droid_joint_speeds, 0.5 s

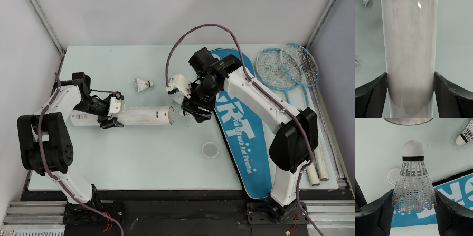R joints 36 106 102 -69 -17 -42, 295 -51 176, 6 41 -91, 99 -15 -1, 56. L joints 5 99 68 -57 50 104, 327 226 100, 10 -77 -63, -97 7 -23, 63. Camera -183 3 947, 51 2 -86, 0 -100 -2

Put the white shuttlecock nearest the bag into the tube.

[0.00, -0.01, -0.01, 0.01, 0.00, 0.00, 0.39, 0.00, 0.00, 0.00, 0.00, 0.00, 0.00, 0.44]
